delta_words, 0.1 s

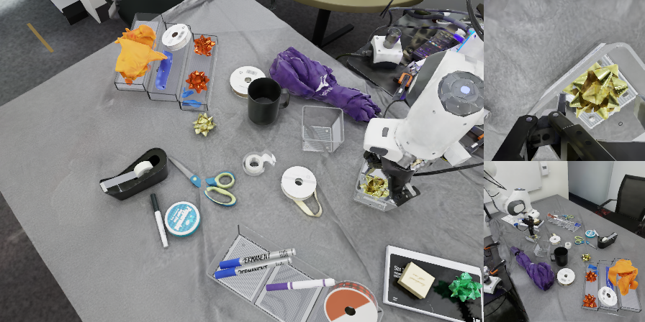R 316 735 316, 0 100 1, 39 1 -92, 71. Camera 777, 0 89 46, 100 0 0

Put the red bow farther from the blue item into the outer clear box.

R up 2 away 1 tipaway 0 close 1
